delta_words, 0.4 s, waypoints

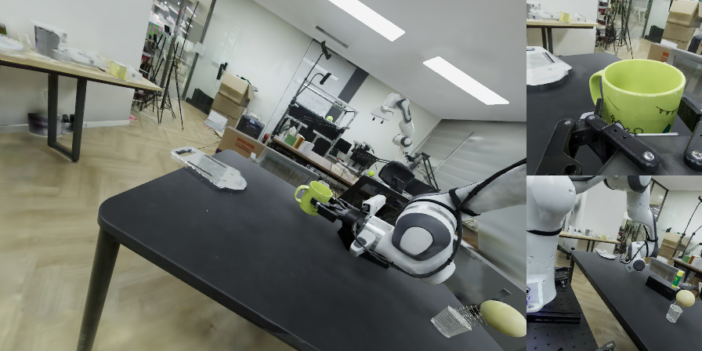R 330 189 523, -61 18 78, 76 -16 63, 83. Camera 306, 20 36 91, 88 -48 0

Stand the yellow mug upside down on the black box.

R right 44 up 54 near 28 tipaway 18 ccw 3 tipright 25 close 41
